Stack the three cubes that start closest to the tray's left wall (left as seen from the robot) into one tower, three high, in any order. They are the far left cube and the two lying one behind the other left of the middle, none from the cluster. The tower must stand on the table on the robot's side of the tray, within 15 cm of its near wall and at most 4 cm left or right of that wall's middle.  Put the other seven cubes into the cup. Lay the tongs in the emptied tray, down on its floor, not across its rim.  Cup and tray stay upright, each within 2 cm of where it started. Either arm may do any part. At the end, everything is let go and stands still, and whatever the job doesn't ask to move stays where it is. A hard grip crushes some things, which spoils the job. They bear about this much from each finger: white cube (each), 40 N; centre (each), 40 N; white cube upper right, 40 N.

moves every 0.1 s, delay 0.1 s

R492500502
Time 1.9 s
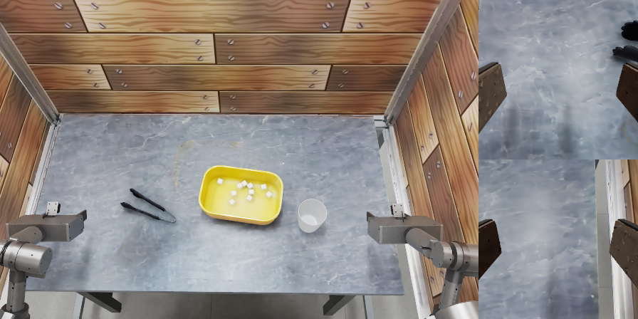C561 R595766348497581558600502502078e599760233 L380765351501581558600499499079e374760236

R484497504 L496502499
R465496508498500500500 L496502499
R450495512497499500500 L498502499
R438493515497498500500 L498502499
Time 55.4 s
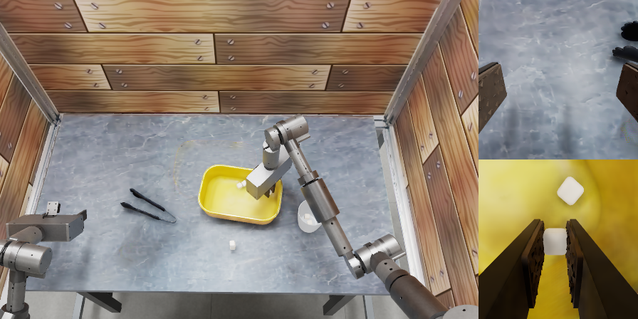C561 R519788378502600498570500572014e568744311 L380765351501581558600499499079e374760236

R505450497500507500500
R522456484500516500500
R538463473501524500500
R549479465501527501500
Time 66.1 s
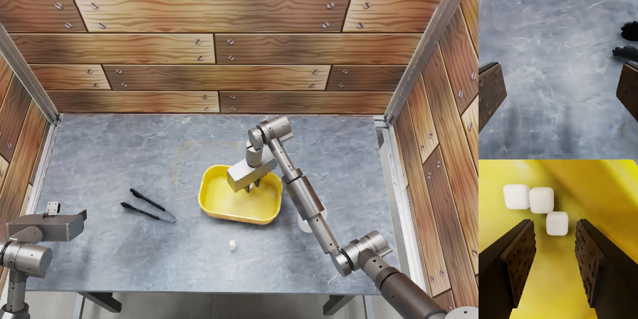C561 R506795384498600504583500555027e560741311 L380765351501581558600499499079e374760236

R500507500500500500495
R500503500500500500495
R500500500500500500492
R500500500500500500492
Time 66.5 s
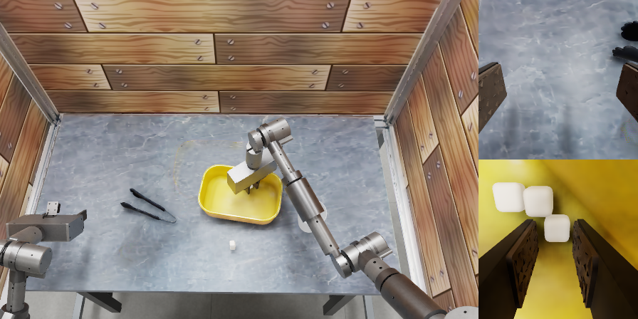C561 R506797384498600504583500555022e560742310 L380765351501581558600499499079e374760236

R500500500500500500492
R500500500500500500492
R500500500500499500495
hold
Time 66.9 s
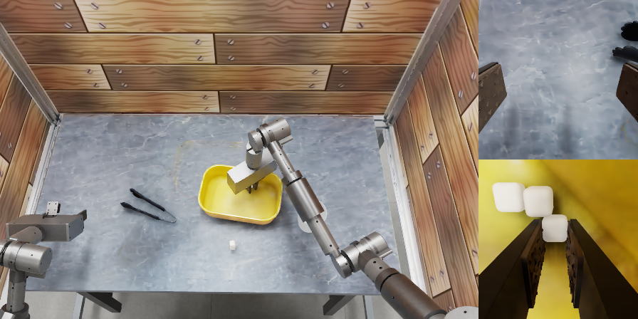C561 R506797384498600504583500555014e560742310 L380765351501581558600499499079e374760236

hold
R500492500500500500495
R501485499500500500506
R504470497499502500500
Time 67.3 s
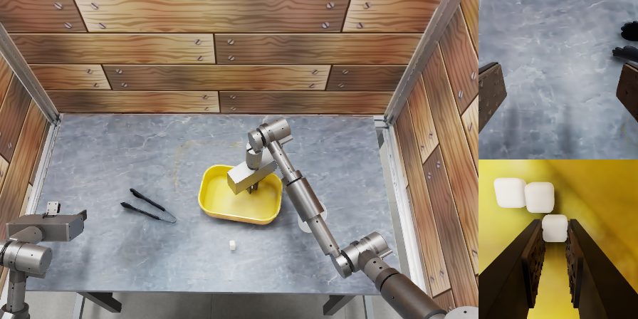C561 R506796384498600504583500556014e560741310 L380765351501581558600499499079e374760236

R506457495499504500500
R522454487500508500500
R537457478499512500500
R548466472499514499500
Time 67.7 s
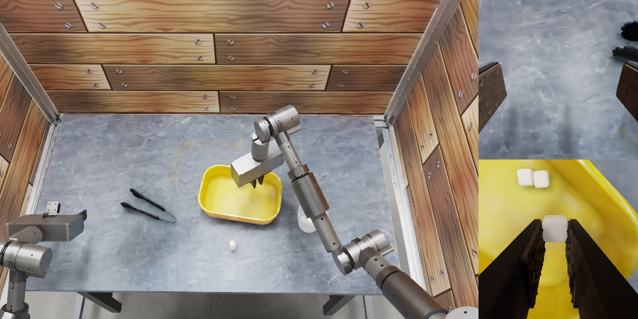C561 R511778379498600503587500548014e562741311 L380765351501581558600499499079e374760236

R551473469499514499500
R554481467498514500500
R556485467498515500500
R551497470499515499500
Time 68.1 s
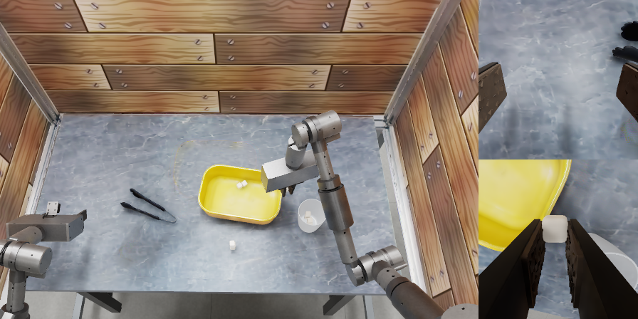C561 R536766364499600501597501526014e571749304 L380765351501581558600499499079e374760236

R545508473499514499500
R528525483499510499500
R513536492499506500500
R505540496
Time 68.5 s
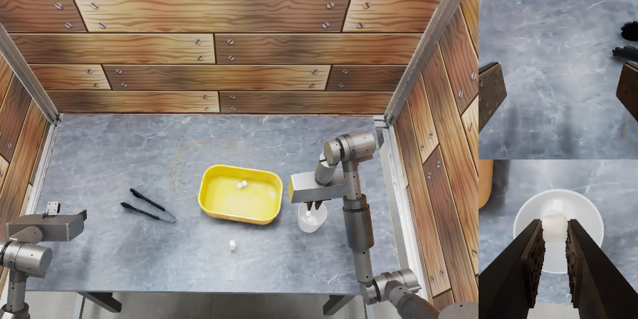C561 R548772358500600501599500511014e578755296 L380765351501581558600499499079e374760236

R502540498
R500531499
R500521499
R500510500500500500514
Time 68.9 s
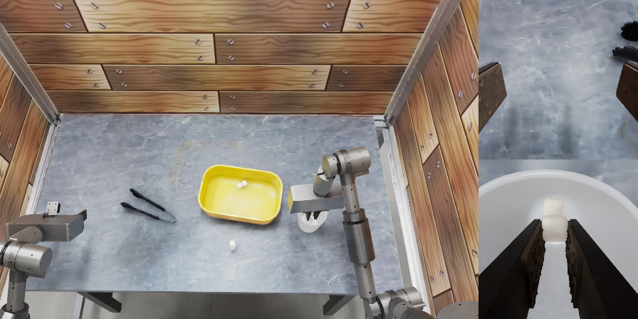C561 R549787357500600500600500509014e579759287 L380765351501581558600499499079e374760236

R500503500500500500513
hold
hold
hold
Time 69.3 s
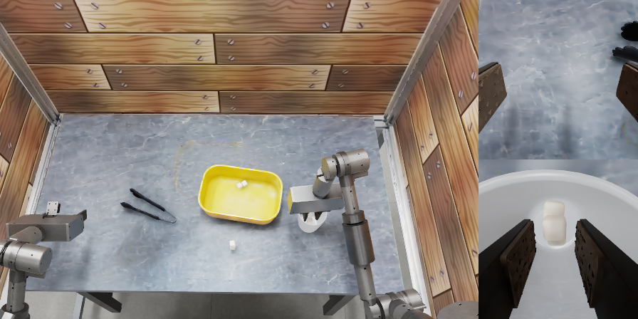C561 R549788357500600500600500509027e579759287 L380765351501581558600499499079e374760236

hold
R500493500
R500486500
R500473500
R500462500
R496458503501504500500
